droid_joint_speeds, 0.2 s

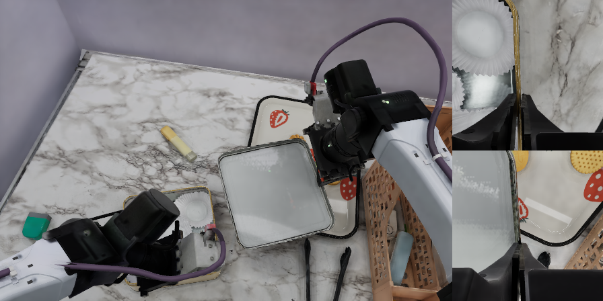R joints 23 119 113 -65 -3 -2, 404 -122 145, 27 19 -94, 44 -90 -6, 2. L joints -37 75 42 -31 19 28, 191 117 63, 14 -50 -85, -94 -33 4, 4. Camera 49 -7 752, 53 10 -84, 19 -98 0

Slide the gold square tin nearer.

[0.00, 0.00, 0.00, 0.00, 0.00, 0.00, 1.00, -0.12, 0.02, 0.00, 0.05, -0.05, -0.10, 1.00]
